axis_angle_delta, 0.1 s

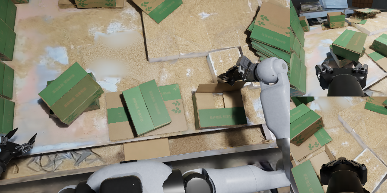R 456 -471 210, 32 31 -90, 81 -58 9, 0. L 299 452 245, 76 -30 -58, -38 -92 -2, 90. Camera 112 -58 1208, 28 -4 -96, -13 -99 0

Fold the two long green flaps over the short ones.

right position: 0.2 0.0 -2.8; rotation: 0.74 0.67 -0.03 0.1
